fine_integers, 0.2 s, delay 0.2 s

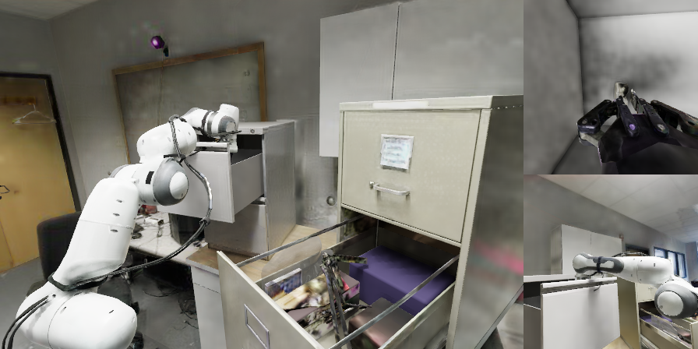R 661 209 441, -9 18 -98, 99 16 -6, 24. Camera -150 -576 768, 80 55 -25, 56 -83 -4
66080,20947,44080,-19255,-22403,-1227,2414

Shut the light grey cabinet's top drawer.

66408,20907,44515,-19285,-22405,-1358,3966
